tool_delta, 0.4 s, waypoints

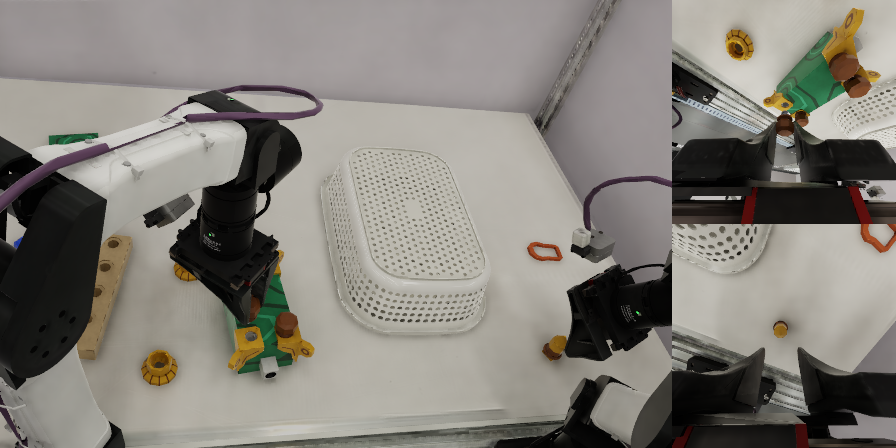R 486 659 477, -27 86 43, 83 -2 55, 53. L 4 606 434, 0 100 0, 50 0 87, 26. Camera 731, 14 71 69, 98 -19 0

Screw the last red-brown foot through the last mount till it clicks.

R500500500500500500501 L494504509499500501474
